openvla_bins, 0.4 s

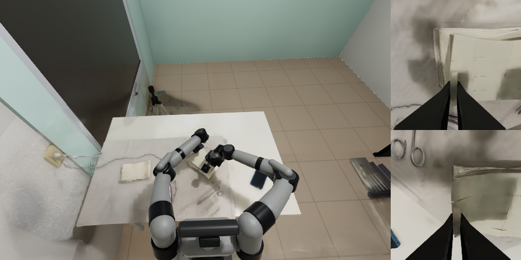R 115 219 1126, 3 64 77, -78 -47 41, 9. L 1 142 1195, 4 62 78, 69 55 -47, 8. Camera 1129, -3 -62 -79

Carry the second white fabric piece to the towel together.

90 112 87 128 122 121 0 95 118 78 128 122 122 0
